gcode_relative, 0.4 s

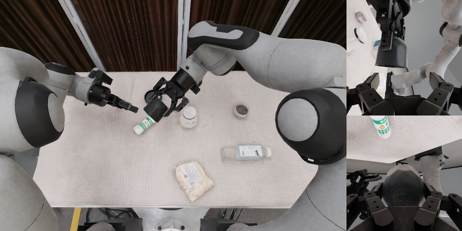R 456 46 183, -65 67 -35, -73 -68 6, 67. L 444 138 200, -37 -93 -3, -30 9 95, 85. Camera 110 -4 879, 41 0 -91, 0 -100 1

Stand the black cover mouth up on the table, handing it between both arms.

T1 G91 G1 X-2.6 Y-0.8 Z1.6 A1.2 B0.6 C0.4 S26.7
T2 G91 G1 X6.6 Y-6.2 Z-6.0 A-3.6 B4.1 C2.3 S84.9
